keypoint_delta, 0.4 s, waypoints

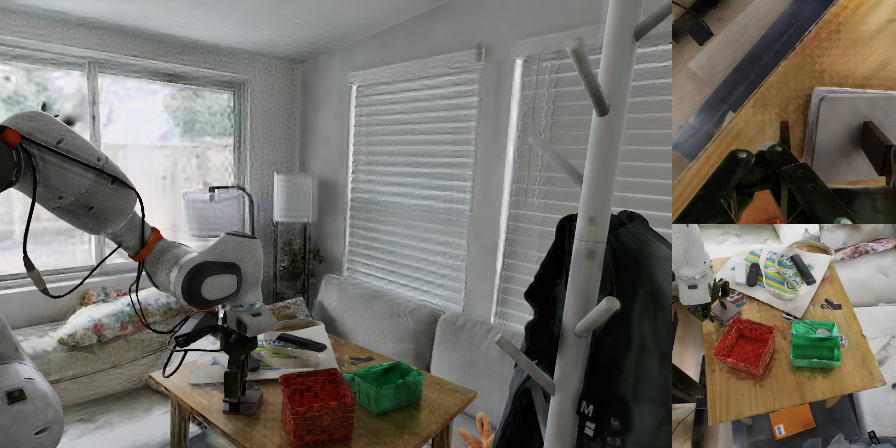R -181 490 833, -2 100 2, 0 -2 100, 56. Camera 519, 1 14 99, 100 -4 0

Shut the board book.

R503510492505498498507502489
